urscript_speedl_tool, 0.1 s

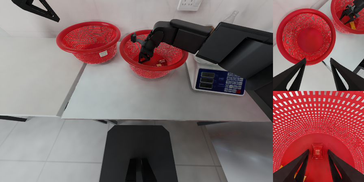R 31 319 412, -42 90 9, 20 -1 98, 52. L -304 105 374, 36 86 35, 70 0 -72, 66. Base. Camera 348, 1 87 49, 100 -1 0

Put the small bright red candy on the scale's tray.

speedl(in_tool([-0.015, -0.002, 0.034, 0.00, 0.00, 0.00]), a=5) # right
rq_move(124) # right
speedl(in_tool([0.000, 0.000, 0.000, 0.00, 0.00, 0.00]), a=5) # left
rq_move(89) # left
set_base([0.000, 0.000, 0.00])
